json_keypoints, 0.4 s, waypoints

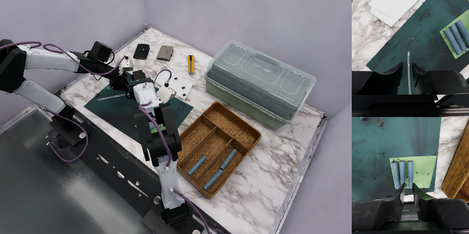R 244 16 62, 33 -4 -94, -10 -100 1, 21. L 301 234 73, 55 -47 -69, -65 -76 0, 26. Camera -58 -349 831, 41 32 -85, 62 -79 0
{"right": {"points": [205.1, 20.9, 175.0, 246.4, 36.5, 61.5, 242.4, -4.4, 61.8]}, "left": {"points": [234.6, 290.1, 156.2, 285.7, 216.7, 72.9, 315.5, 251.6, 73.1]}}

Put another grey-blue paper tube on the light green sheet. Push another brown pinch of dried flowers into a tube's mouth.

{"right": {"points": [192.2, -29.3, 234.7, 233.1, -14.2, 121.0, 228.9, -54.9, 121.5]}, "left": {"points": [268.0, 239.4, 158.3, 318.5, 168.4, 72.7, 347.2, 204.2, 72.2]}}
